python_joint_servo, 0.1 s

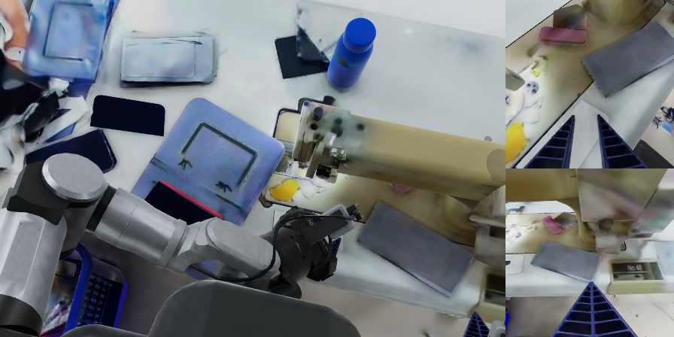R joints 63 -39 -9 -145 -23 23 -74, 198 -349 151, 77 0 -64, 0 -100 0, 0. L joints -59 23 -92 -103 6 58 18, 294 -123 45, 45 -50 -74, -74 -68 0, 31. Camera 139 -15 1134, 21 5 -98, 21 -98 0
right.servo_j([1.096, -0.675, -0.156, -2.534, -0.401, 0.398, -1.285])
right.gripper.move(0.000)
left.servo_j([-1.029, 0.395, -1.602, -1.800, 0.103, 1.015, 0.310])
left.gripper.move(0.031)

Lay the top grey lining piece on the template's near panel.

left.servo_j([-1.016, 0.298, -1.554, -1.681, 0.127, 1.000, 0.369])
left.gripper.move(0.032)
